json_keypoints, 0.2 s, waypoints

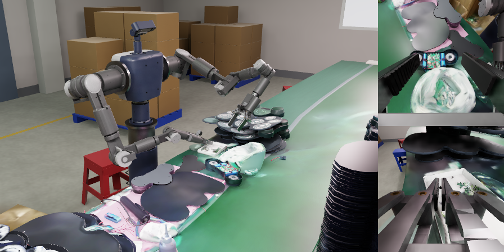R 311 262 31, 29 86 -42, 95 -32 0, 5. L 555 76 233, -30 -56 -77, -88 47 1, 73. Camera 1333 -1481 873, -53 78 -34, 83 56 0
{"right": {"points": [275.3, 159.3, 82.1, 299.1, 266.0, 31.2, 322.3, 258.1, 31.2]}, "left": {"points": [591.3, 143.6, 325.3, 514.0, 97.6, 233.4, 596.0, 54.2, 232.9]}}

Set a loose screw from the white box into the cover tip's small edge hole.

{"right": {"points": [274.6, 157.9, 89.7, 300.3, 264.6, 40.0, 320.8, 257.4, 40.0]}, "left": {"points": [591.3, 143.6, 325.0, 513.0, 98.0, 233.1, 596.8, 53.7, 232.6]}}
